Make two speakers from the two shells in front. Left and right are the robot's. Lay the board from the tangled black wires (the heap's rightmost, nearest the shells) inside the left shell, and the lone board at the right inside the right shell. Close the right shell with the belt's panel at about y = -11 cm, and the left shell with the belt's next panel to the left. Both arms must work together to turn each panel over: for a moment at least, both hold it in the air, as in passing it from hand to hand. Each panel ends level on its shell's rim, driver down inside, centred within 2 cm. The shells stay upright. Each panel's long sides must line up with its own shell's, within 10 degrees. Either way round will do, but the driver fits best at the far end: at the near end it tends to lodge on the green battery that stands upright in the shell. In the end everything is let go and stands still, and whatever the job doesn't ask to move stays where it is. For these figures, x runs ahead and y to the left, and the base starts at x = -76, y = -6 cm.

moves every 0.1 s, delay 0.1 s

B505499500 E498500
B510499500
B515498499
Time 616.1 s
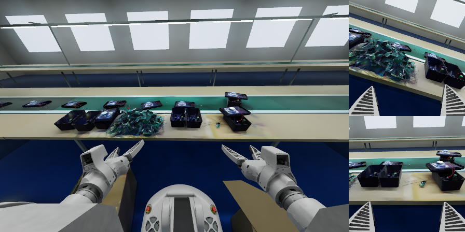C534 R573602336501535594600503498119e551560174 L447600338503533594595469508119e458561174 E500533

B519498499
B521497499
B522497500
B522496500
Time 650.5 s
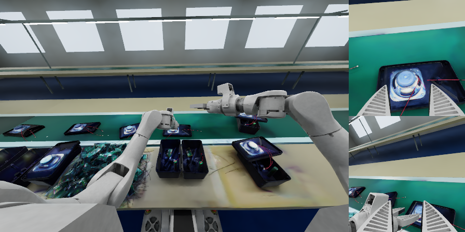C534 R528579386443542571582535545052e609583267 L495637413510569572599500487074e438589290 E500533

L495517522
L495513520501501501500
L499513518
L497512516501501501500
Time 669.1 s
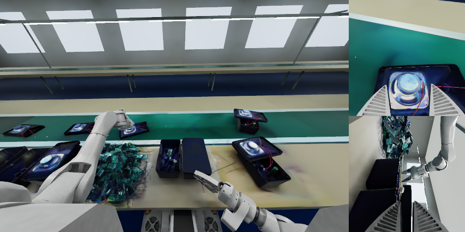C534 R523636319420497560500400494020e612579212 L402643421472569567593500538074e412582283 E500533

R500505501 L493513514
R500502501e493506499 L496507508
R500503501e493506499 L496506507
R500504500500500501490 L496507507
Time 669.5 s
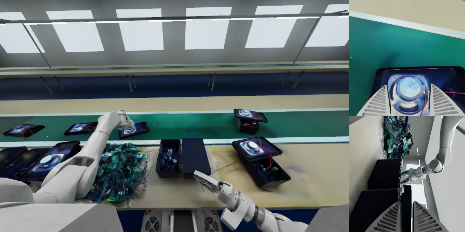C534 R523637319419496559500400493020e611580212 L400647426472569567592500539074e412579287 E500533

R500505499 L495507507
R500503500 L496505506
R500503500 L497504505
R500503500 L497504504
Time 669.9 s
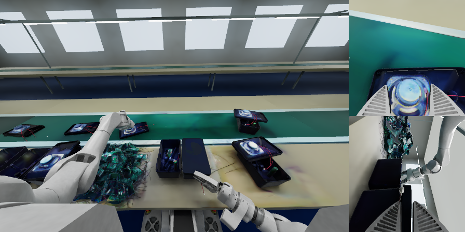C534 R523638319419495559500400493020e610582212 L399650428472569567592500539074e413578290 E500533

R500503500 L497504504
R500503500 L497504505
R500503500 L498504504
R500503500 L498502502
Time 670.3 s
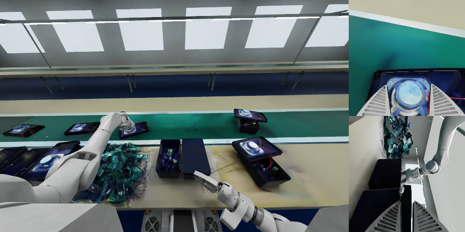C534 R523639320419495559501400492020e609582213 L398651430472569567592500539074e413577291 E500533

R500503499
R500503499
R500502499
hold
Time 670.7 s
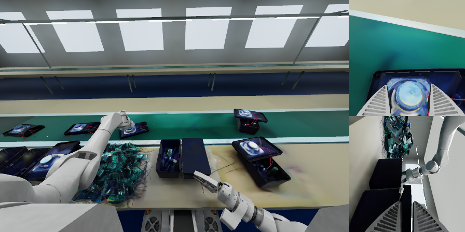C534 R523639320419495559501400493020e609582213 L398651430472569567592500539074e413576291 E500533

hold
R500501500500500500523 L500500500501500500460
R500501500500500500523 L500500500501500500460
R500500500500500500521 L500501499500500500460
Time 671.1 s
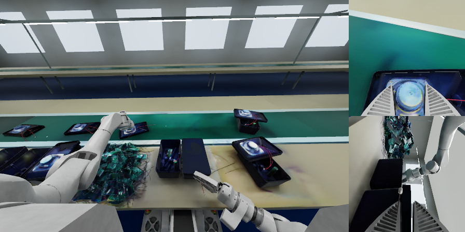C534 R523639319419496559500400493029e609582213 L398651430472568567592500539051e413576291 E500533

L500500500500500500460
L500500500500500500460
L501500500500500500460
hold
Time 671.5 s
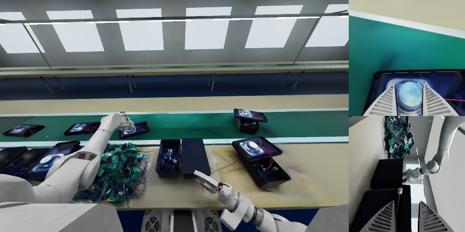C534 R523640319419496559500400493040e609582213 L398651430472568567592500539047e413576291 E500533

R500499496 L500493500
R500499492 L500487500
R502500484 L500474500
R503500478 L500464501
R503501482 L500471502
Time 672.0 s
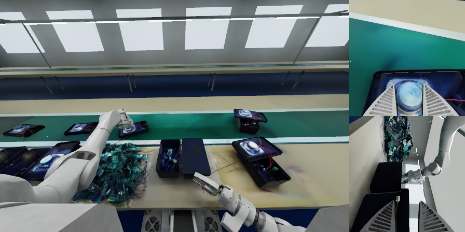C534 R523639314419495559501400493040e610580210 L398644429471569567592501539047e412576291 E500533

R500487487 L500478502
R497472489 L500482501
R497479490 L500485502
R496482492 L501492502
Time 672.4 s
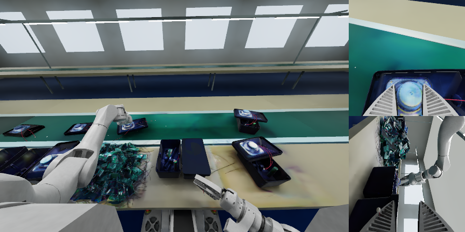C534 R521632309419495558501400493040e613574206 L398638430471569567592501539047e412575291 E500533

R497478498e505486490 L500496502
R497477497e505486490 L500496502
R496483495 L500496501
R497487496 L500498501
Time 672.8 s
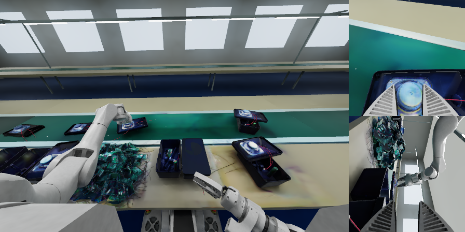C534 R520624309419495559500400492040e615570203 L398637430471568567592501539047e412575291 E500533

R499489499 L500498501
R500492500
R500493500
R501494500
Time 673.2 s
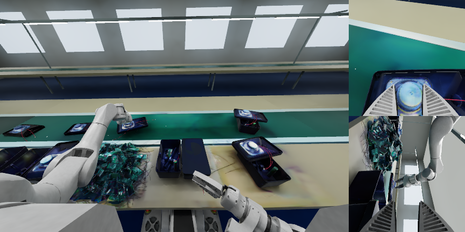C534 R519620308419495558500400493040e617566202 L398637430472568567592500539047e412575291 E500533

R501494501
R501494501
R501494501
R501496501e498498495
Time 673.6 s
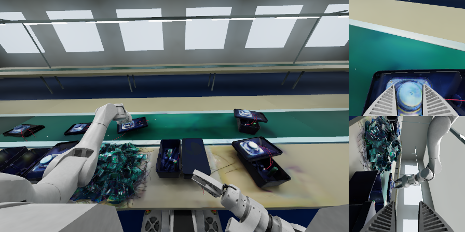C534 R518617308419495558500400493040e617565202 L398637430472568567592500539047e412575291 E500533

R501499501e497500495
hold
hold
hold
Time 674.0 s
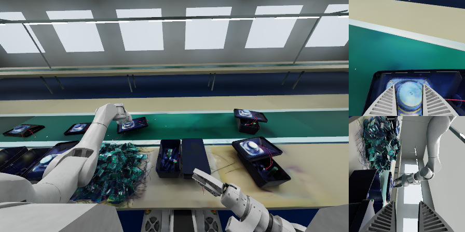C534 R519617309419495559501400493041e617565201 L398637430472568567592500539047e412575291 E500533

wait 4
R499497504498500501513 L502498499
R498495508496501502513 L503496499501500499490
R497488518491503506507 L509492497502500497490
R494483525487504509500 L513491494502500496490
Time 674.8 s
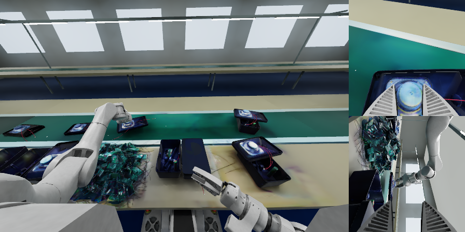C534 R518616311420497560503400498052e617565201 L398635430472568568592498540047e412576291 E500533

R492480528485504510500 L518488492503500494490
R492478531485504510500 L521485491504501493490
R491477531485504510500 L524485490505501492490
R491477531486504510500 L525486489505501492490
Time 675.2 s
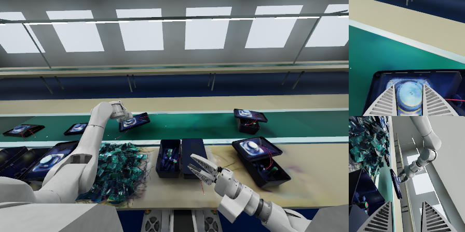C534 R516610322425500566517403520052e617566203 L404628428478566572591488540047e413580286 E500533

R491477531486504511500 L525488489505500492490
R493477534485505510500 L524488490505500492490
R493477534485505510500 L524490490505501491490
R494477534486505510500 L523491490505501491490
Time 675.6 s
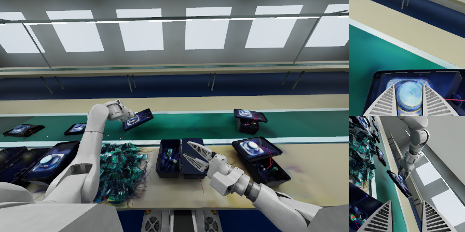C534 R512602333428505569532414539052e617570206 L413621425485562577589474538047e416586280 E500533

R494477534485506510500 L523494490505500491490
R493478534485506510500 L523494491506500491490
R493477534485505510500 L521495491506500490490
R494477535485505510500 L521496492506500490490e516516481
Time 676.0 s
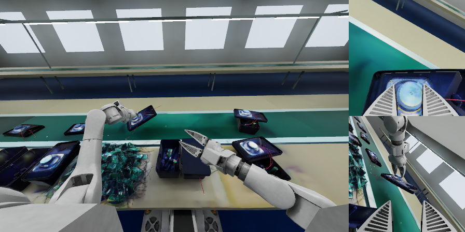C534 R509595345432511572546430554052e614577212 L421617421492557582584460536047e419592274 E500533

R494476534485505510500e480531528 L522496492506500490490e518515481
R493476534485506510500e476533534 L523496492507500490490
R493475534485506511500 L521496492507500490490
R493475534486505510500 L521497491506500490490
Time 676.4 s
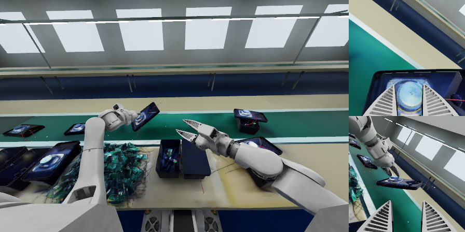C534 R506588357435518574559451564052e606588224 L428615418500550586578446532047e425597267 E500533

R493475534486505510500 L521496491506500490490
R492474534485505510500 L521495492506500490490
R491473533485505510500 L521495491507500490490
R491473533485505510500 L521494491507500490490
